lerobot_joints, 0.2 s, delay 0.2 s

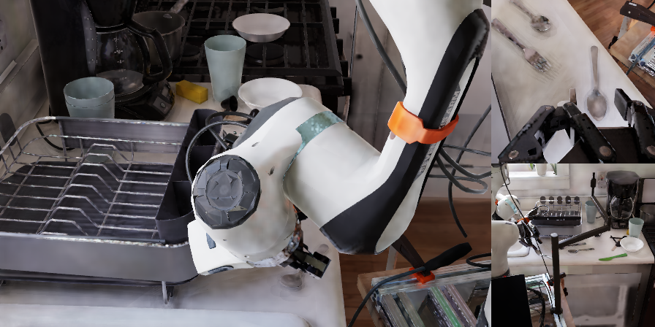R joints -17 -7 -7 -164 -59 131 -16, 229 218 60, 55 -36 -76, -68 -72 -15, 51. Camera -437 420 669, 82 -17 -55, -20 -98 0
{"j1.pos": -17.0, "j2.pos": -7.0, "j3.pos": -6.7, "j4.pos": -164.3, "j5.pos": -59.1, "j6.pos": 130.9, "j7.pos": -15.5, "grip.pos": 59}

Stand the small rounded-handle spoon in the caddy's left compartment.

{"j1.pos": -17.4, "j2.pos": -7.3, "j3.pos": -7.1, "j4.pos": -165.8, "j5.pos": -60.0, "j6.pos": 133.6, "j7.pos": -13.1, "grip.pos": 59}
